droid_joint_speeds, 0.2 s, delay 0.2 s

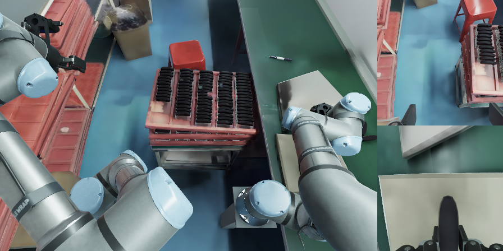R joints -113 -76 -138 -56 90 -17, 248 -550 87, 0 0 -100, -10 -100 0, 25. L joints -45 -54 -111 -86 71 41, 373 363 404, 45 -1 -89, -1 -100 1, 88. Camera -130 -41 936, 48 1 -88, 1 -100 -1

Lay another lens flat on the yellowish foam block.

[-0.01, -0.10, -0.04, 0.15, 0.00, 0.01, 1.00, 0.00, 0.00, 0.00, 0.00, 0.00, 0.00, 0.00]
